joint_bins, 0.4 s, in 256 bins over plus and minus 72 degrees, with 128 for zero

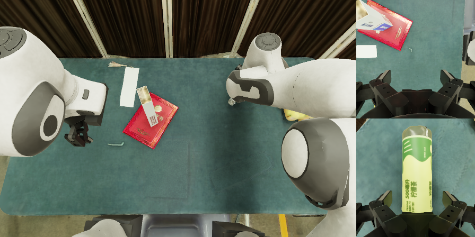R joints 0 31 1 -113 -16 152 10, 644 -254 68, 14 -13 -98, -65 -76 1, 84. L joints 1 -40 1 -153 1 113 45, 335 260 317, 0 0 -100, -100 -2 0, 85. Camera 161 11 864, 36 2 -93, 8 -100 1

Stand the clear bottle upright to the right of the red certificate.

128 135 127 131 127 132 129 242 128 128 128 128 128 128 128 255
